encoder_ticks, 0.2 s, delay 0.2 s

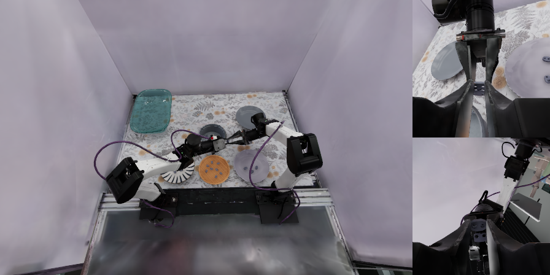R joints 12 95 57 -38 -66 85, 255 -76 170, -10 91 -40, -92 -24 -31, 20. L joints -52 77 37 36 21 26, 230 -56 214, 30 -95 -8, -88 -24 -41, 15. Camera -179 38 941, 51 1 -86, -2 -100 -2
2182,3133,2697,1618,1296,3019,20,1459,2927,2472,2456,2291,2346,15

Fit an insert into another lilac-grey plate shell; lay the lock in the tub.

2182,3133,2697,1618,1296,3019,0,1467,2944,2468,2473,2298,2346,0
